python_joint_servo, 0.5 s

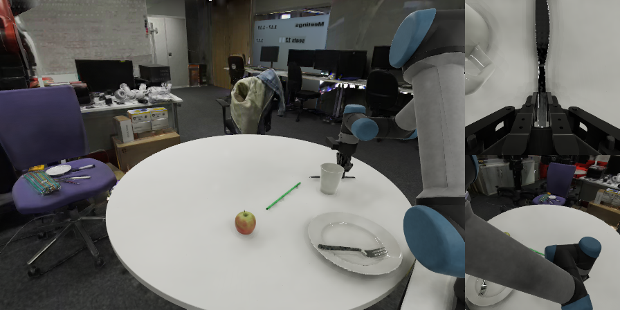R joints -233 -51 99 -137 -90 -95, 483 -422 30, -1 1 -100, 66 -75 -2, 10. Camera 174 611 562, 62 -66 -42, -73 -69 0
arm.servo_j([-4.071, -0.891, 1.721, -2.383, -1.570, -1.651])
arm.gripper.move(0.010)

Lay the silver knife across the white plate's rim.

arm.servo_j([-4.072, -0.923, 1.714, -2.353, -1.570, -1.651])
arm.gripper.move(0.000)
